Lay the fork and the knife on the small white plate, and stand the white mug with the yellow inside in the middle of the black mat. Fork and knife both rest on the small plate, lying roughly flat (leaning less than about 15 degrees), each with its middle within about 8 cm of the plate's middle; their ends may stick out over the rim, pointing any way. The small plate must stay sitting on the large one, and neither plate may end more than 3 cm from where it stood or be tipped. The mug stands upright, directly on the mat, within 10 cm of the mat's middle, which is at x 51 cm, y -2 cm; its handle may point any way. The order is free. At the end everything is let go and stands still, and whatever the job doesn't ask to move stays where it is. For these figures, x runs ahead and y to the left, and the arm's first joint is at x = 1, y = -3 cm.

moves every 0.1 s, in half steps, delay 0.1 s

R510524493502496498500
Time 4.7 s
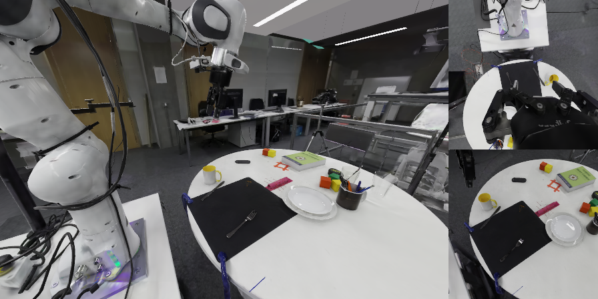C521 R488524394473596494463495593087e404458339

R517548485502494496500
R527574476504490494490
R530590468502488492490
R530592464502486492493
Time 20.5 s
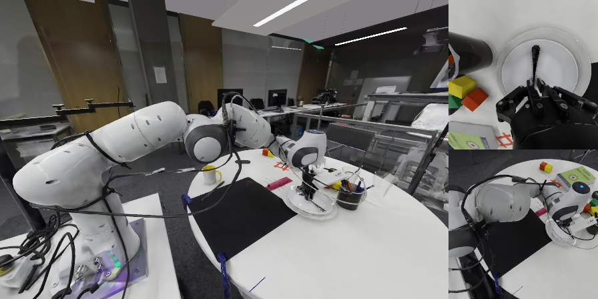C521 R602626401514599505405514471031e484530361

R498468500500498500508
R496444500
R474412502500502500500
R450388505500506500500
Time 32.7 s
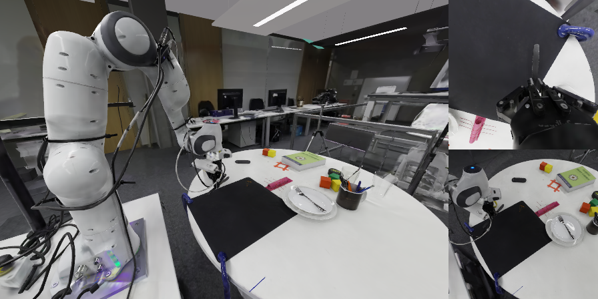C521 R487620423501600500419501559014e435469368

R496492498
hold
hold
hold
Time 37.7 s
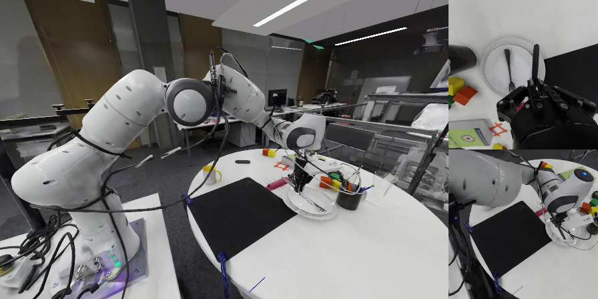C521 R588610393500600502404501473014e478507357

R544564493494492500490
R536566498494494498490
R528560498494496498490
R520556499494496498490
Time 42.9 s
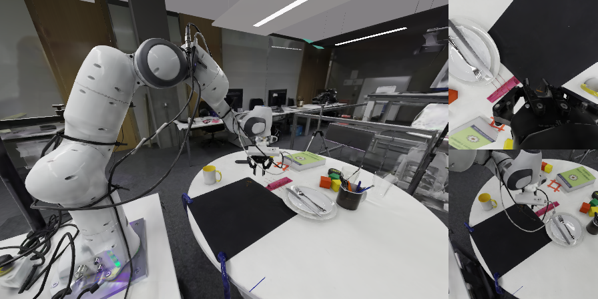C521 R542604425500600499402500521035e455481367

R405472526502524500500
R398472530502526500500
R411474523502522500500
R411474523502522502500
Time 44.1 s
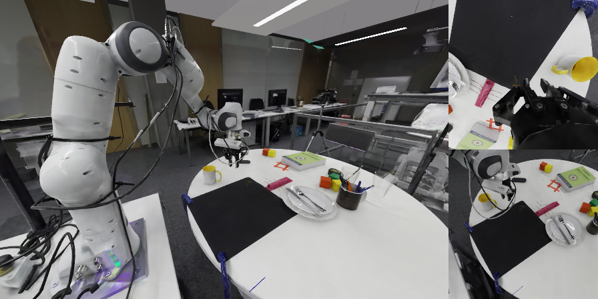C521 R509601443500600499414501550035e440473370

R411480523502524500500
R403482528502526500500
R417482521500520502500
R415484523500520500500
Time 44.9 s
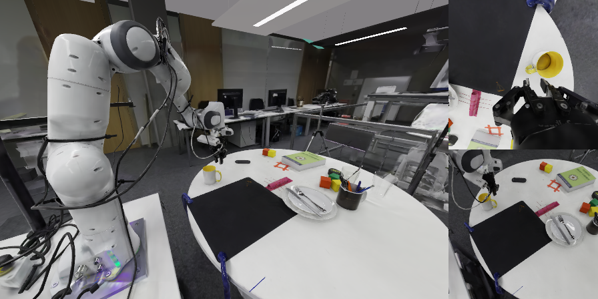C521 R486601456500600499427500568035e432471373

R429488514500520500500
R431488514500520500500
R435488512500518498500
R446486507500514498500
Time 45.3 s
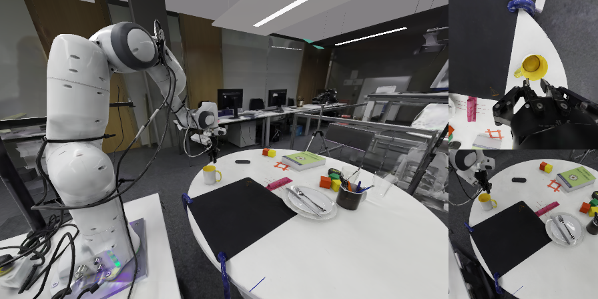C521 R477601461499600499433500574035e430470375

R454486501500512498500
R464486496500510498500
R468486494500508498500
R470486494500508498500
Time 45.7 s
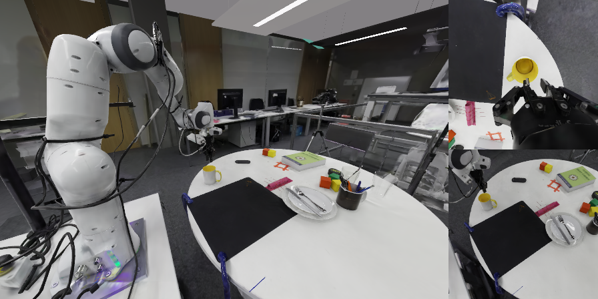C521 R473601463499600500436500577035e429470375

R470486494500506498500
R470486494500506498500
R470486494500506498500
R475486489
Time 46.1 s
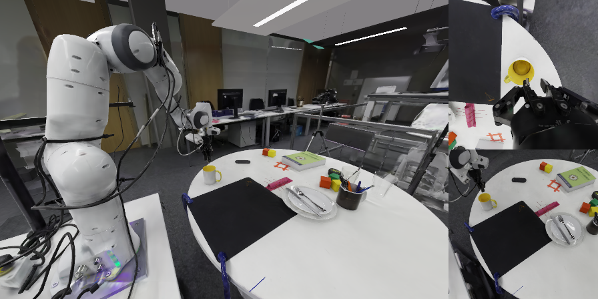C521 R471601464499600500438500578035e428470376

R481486487
R485486485
R487486483
R487486483
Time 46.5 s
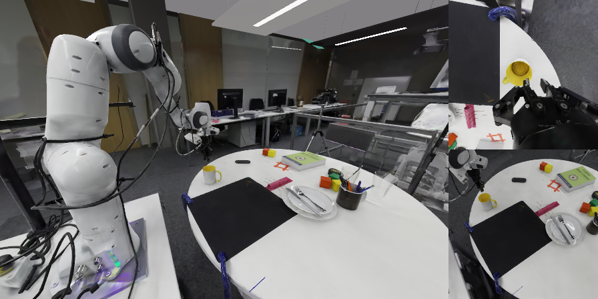C521 R470601465499600500439500579035e428470375

R487486483
R489486485
R491488488
R496492492
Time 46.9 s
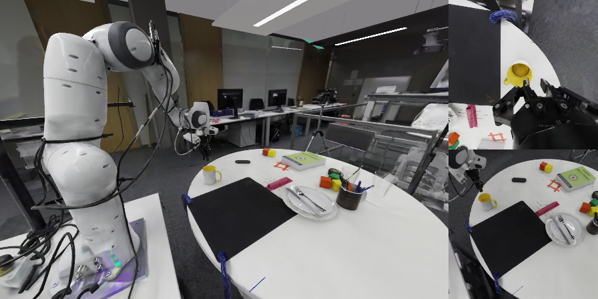C521 R469600463500600500439500579035e427469374

R500498496
hold
R504504502
R504504504
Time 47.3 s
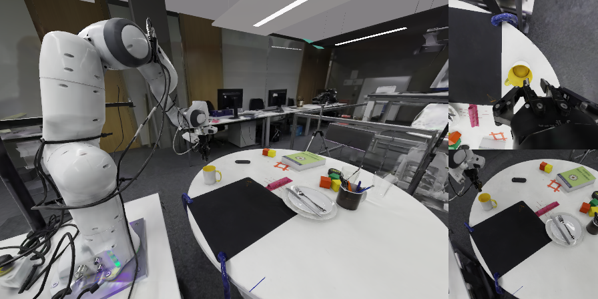C521 R468599462501600500439500579035e426469374

R504502504
R504502504
R502502504
R502502506
R500502506
R500502506
R502522504
R504540504
R504558504
R504566504
R504564504
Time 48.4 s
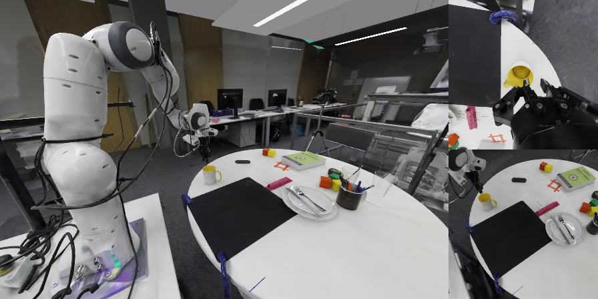C521 R468606462500600500439500579035e428471376

R504558502
R506546502
R506536502
R506526502
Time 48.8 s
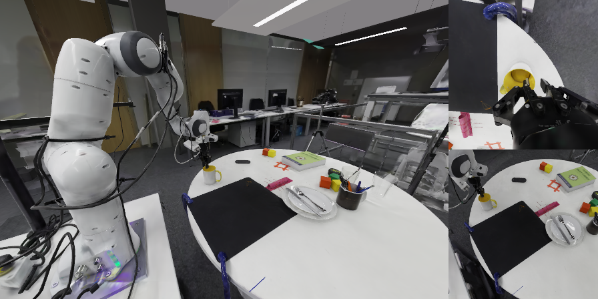C521 R468613462500600500439500579035e431473379

R508520504
R508512504
R508508504
R508504502
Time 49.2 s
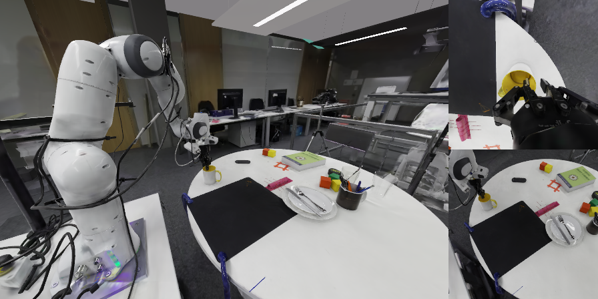C521 R468615462500600500439500579035e432474380

R508504502
R506504502500502498466
R502502502500500500466
R498502502498500500470
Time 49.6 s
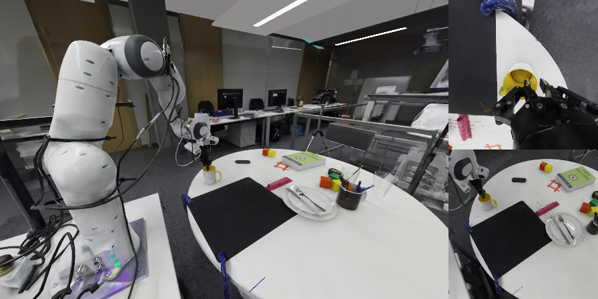C521 R469615462500600500439500579021e432475381

R496500502498500500479
R496500502498500500489
hold
hold
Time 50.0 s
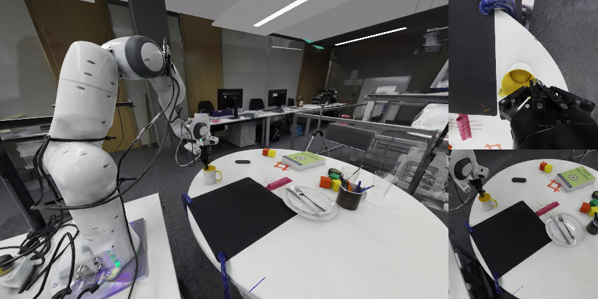C521 R469615463501600500439500579004e432475381

hold
hold
hold
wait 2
R498486496
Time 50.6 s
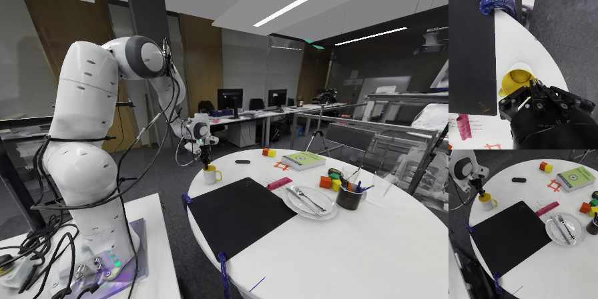C521 R469615463500600499439501579004e432475381

R498474496
R498454496
R500434498
R498422500
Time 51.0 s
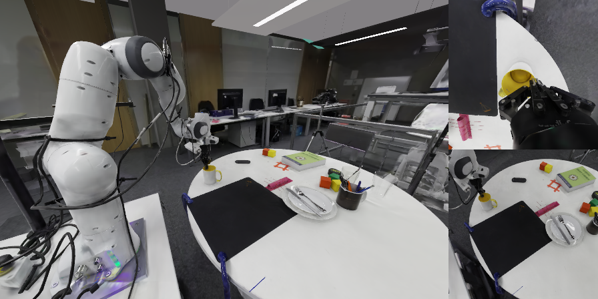C521 R470613463500600498439502579004e431474380

R496416498
R494430496
R492448494
R492466494
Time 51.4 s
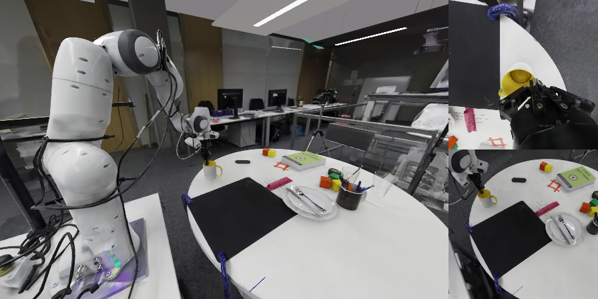C521 R470606463501600498439502579004e429472378

R490476495
R490478495
R492478494
R496482492
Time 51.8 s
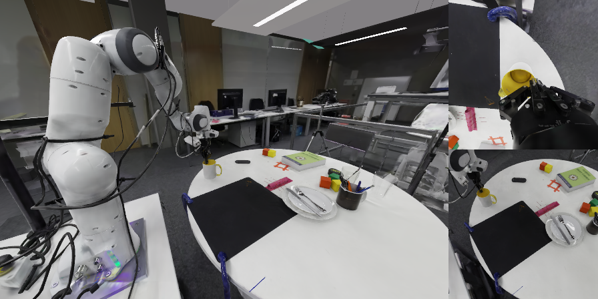C521 R469605464500600498440501580004e429471377

R497488490
R500496492
R502502494
R502504500
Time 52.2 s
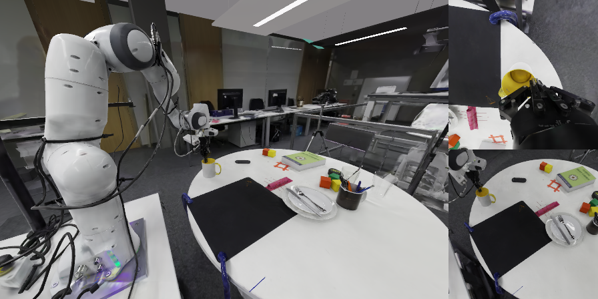C521 R469603462500600499439501580004e428470375

R502504504
R502502506
R500502506
R502502506
R502502506
R502502506
R502502506
R502502506
R515502487
R530502468
R547502445
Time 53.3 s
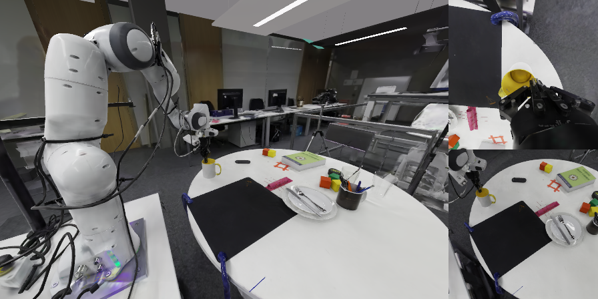C521 R470603461500600499439501579004e428470374

R556502427
R553498421
R551494417
R547492415
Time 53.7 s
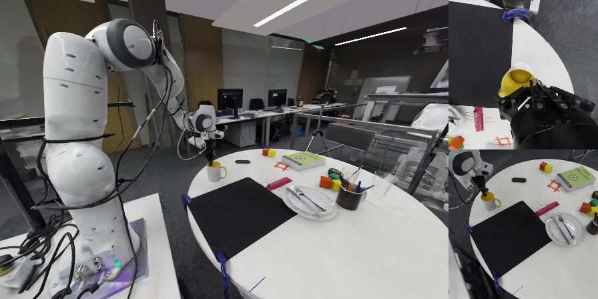C521 R480604450499600498439501580004e430469371

R547490413
R530490436
R532490436
R536490434
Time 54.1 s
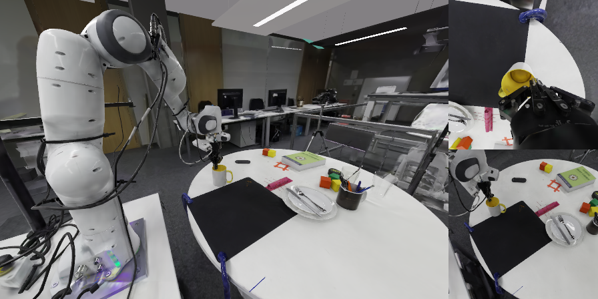C521 R487604440499600498439501580004e430467367

R544492423
R534492438
R536492436
R538492434
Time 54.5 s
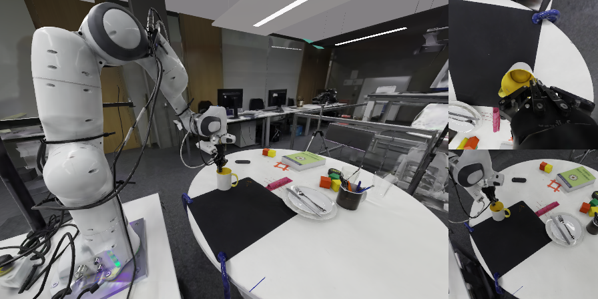C521 R493604432499600498439501580004e431466365

R544492425
R533492440
R534490438
R538490436
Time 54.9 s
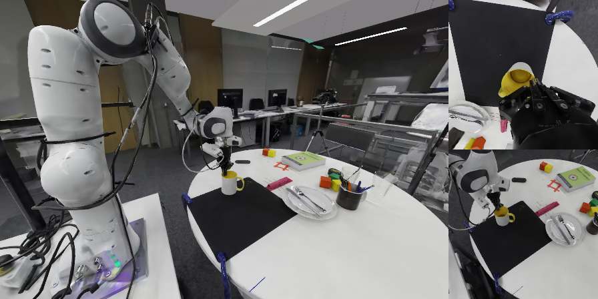C521 R500604422499600498439501580004e432466362

R544490425
R548502423
R542512429
R533518444
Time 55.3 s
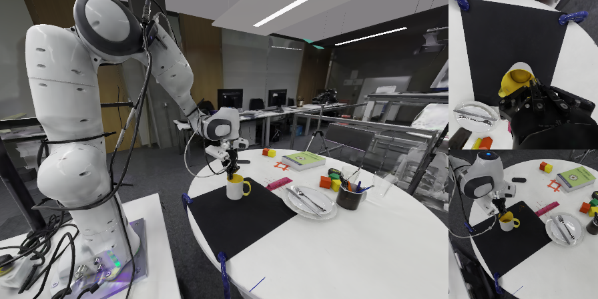C521 R507604412499600499439500580004e433466360

R520526465
R513532481
R509536489
R508532494
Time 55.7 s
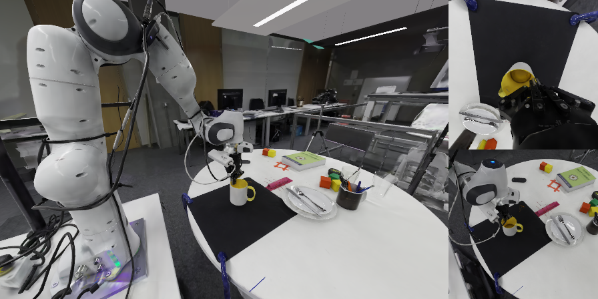C521 R509608407499600499439500579004e435466359

R508530496
R508526496
R508524496
R508522496
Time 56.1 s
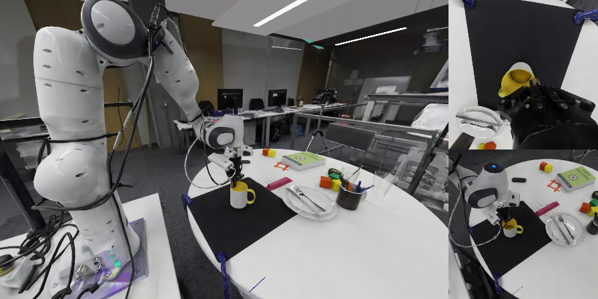C521 R509611407499600499439500579004e437467360

R508522496
R506522496
R506516498
R506512498
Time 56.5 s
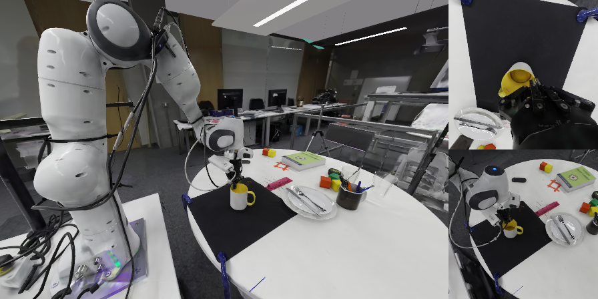C521 R510613407499600499439500579004e438468361

R506508498
R506506498
R506504498
R506504498
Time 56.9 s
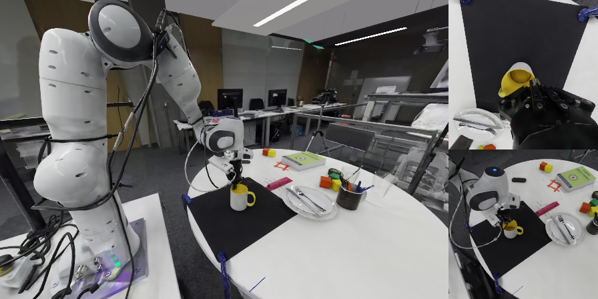C521 R510614407500600499439500579004e439469362

R502504498
hold
hold
hold
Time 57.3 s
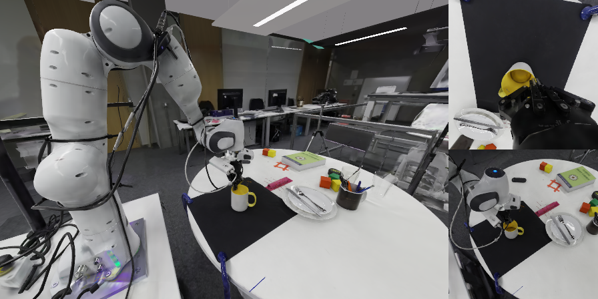C521 R511614407500600499439501579004e439469362

hold
hold
R498498500500500500531
R500498500500500500531
R500496500500500500528
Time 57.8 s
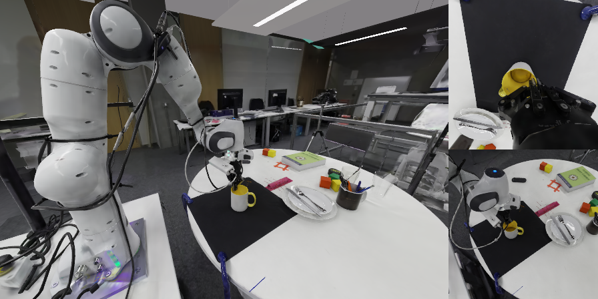C521 R511614407500600499439501579020e439469362

R498496498500500500519
R498478498500500500510
R498460498
R496428498
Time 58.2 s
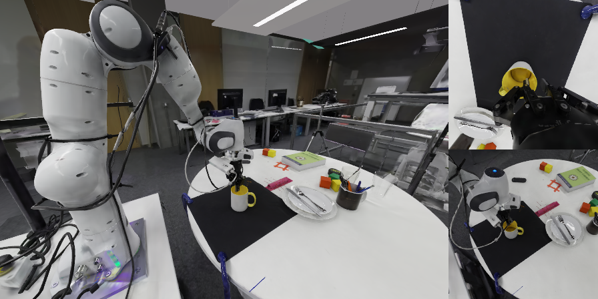C521 R511613407501600500439501579035e438468361

R492404494
R490386493
R488376493
R490388493
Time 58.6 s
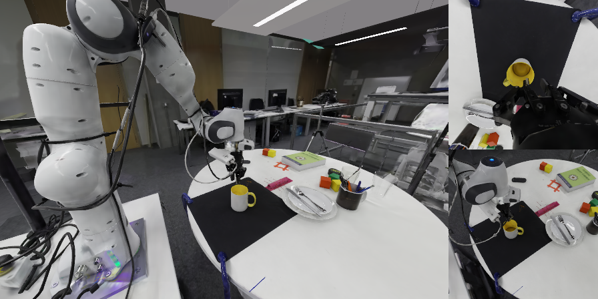C521 R512599408502600501439501579035e431464356

R490402493
R490440493
R492470492
R494490492496500506500
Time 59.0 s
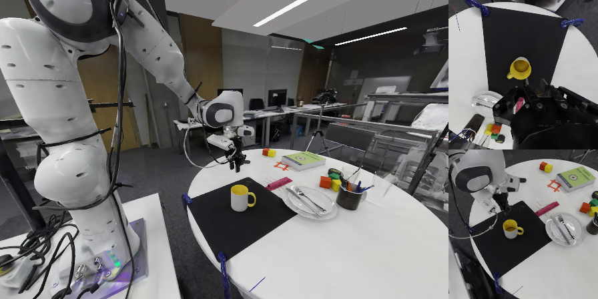C521 R511586408502600501439500579035e424461352

R496500492496500506500
R496502494496500504500
hold
hold
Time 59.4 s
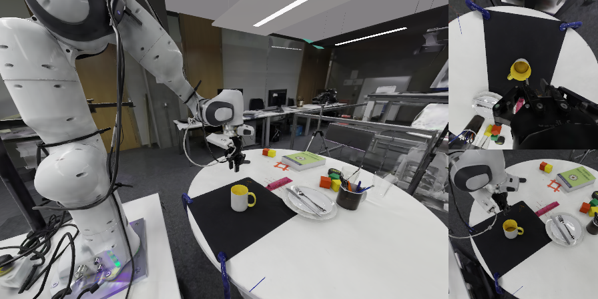C521 R510587407501600500439500579035e423461351

hold
hold
hold
hold
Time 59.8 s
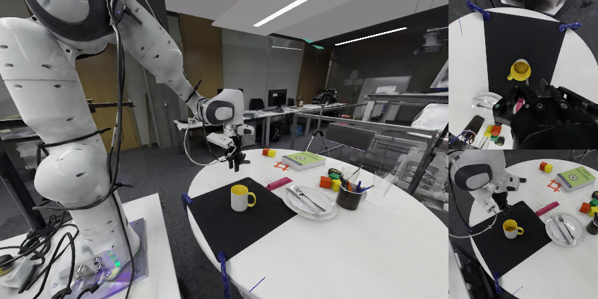C521 R510586407500600500439500579035e424461351

hold
hold
hold
hold
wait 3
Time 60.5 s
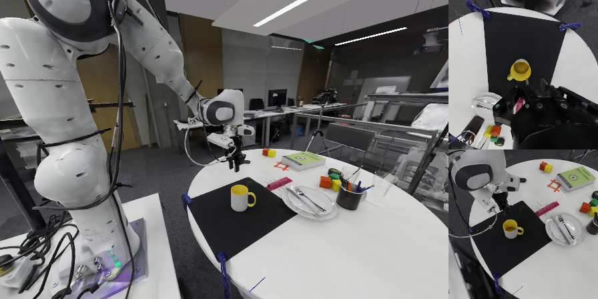C521 R510587407500600500439500579035e424461352

hold
hold
hold
hold
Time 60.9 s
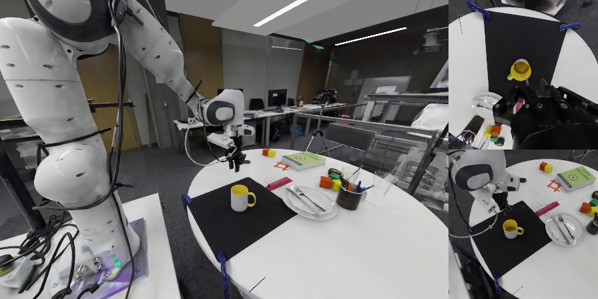C521 R510587407500600500439501579035e424461352

hold
hold
hold
hold
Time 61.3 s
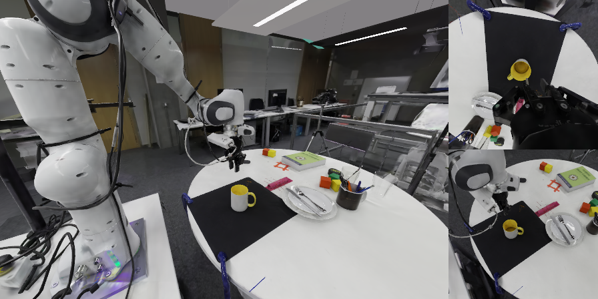C521 R510587407500600500439501579035e424461352

hold
hold
hold
hold
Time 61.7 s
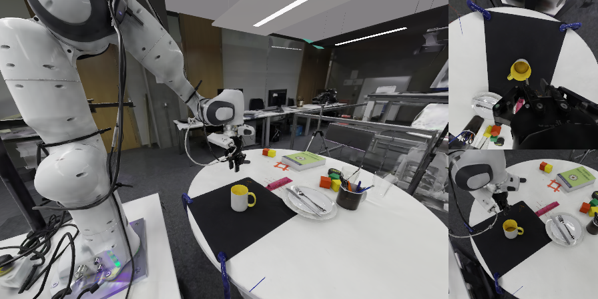C521 R510587407500600500439501579035e424461352

done
